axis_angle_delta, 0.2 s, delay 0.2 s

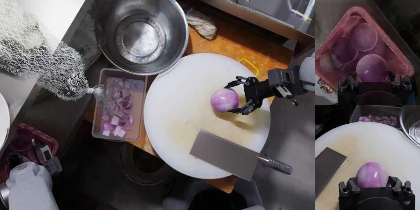R 432 -49 122, 10 59 -80, 99 -17 0, 73. L 405 648 100, 20 48 -85, -96 -8 -27, 73. Camera 337 207 1012, 15 -4 -99, -27 -96 0

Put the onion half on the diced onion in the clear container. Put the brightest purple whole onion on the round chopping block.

right position: 0.2 0.1 2.7; rotation: 0.39 -0.92 0.05 0.4; gripper: 3.3
left position: -1.0 -1.8 3.6; rotation: 0.00 -0.71 0.71 0.3; gripper: 3.3
